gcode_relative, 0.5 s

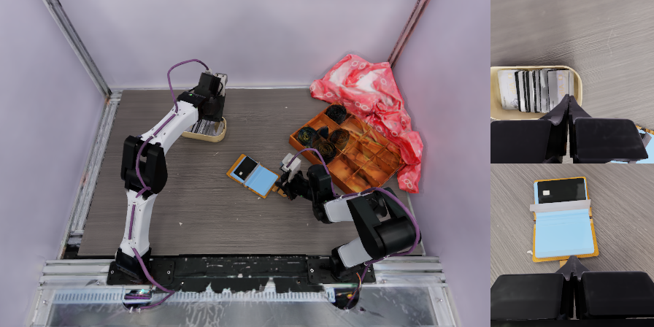R 287 -129 36, 58 71 -40, 78 -63 -1, 0. L 528 81 99, 61 -18 -77, -25 -97 3, 0. Camera -158 -29 966, 49 1 -87, -1 -100 -2

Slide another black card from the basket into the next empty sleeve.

T2 G91 G1 X1.2 Y0.1 Z14.0 A0.3 B0.0 C0.1 S0.0
